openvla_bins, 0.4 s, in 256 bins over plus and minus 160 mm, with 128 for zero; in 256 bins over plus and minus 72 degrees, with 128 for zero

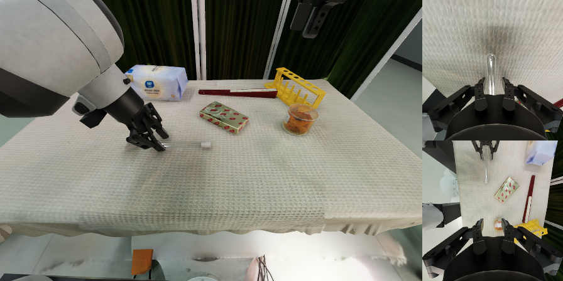R 162 -202 257, -7 68 73, -1 -73 68, 45. L -141 -1 428, 42 61 67, -1 -73 68, 42. Camera 337, 0 -68 -73

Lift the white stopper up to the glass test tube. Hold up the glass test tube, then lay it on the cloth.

128 128 128 128 128 128 135 113 92 90 128 128 128 125
